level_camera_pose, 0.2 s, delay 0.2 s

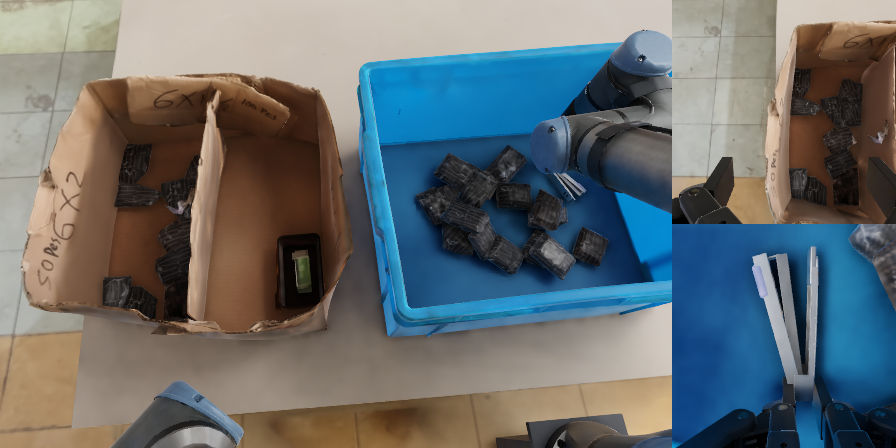R 459 810 475, 0 100 0, -88 0 -48, 15. L -360 411 225, -6 88 47, 100 2 9, 88. Camera 836, 4 92 38, 100 -4 0
R615703369500600500412500452015 L410603306494588547600502509088

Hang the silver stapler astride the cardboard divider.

R615695369500600500412500452000
